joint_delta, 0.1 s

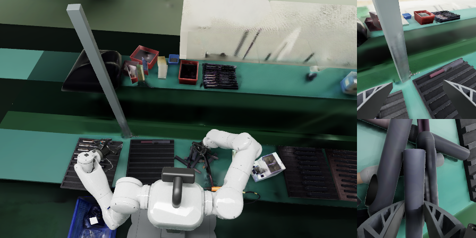R joints 5 -64 -60 -80 -4 -23 12, 431 -122 53, 2 35 -94, 28 90 34, 26. L joints 103 -74 -140 -112 15 37 -82, 363 412 235, 76 -31 -57, -37 -93 1, 90. Camera -154 2 1423, 52 2 -85, 7 -100 2

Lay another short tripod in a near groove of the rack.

R560503500432502516539474
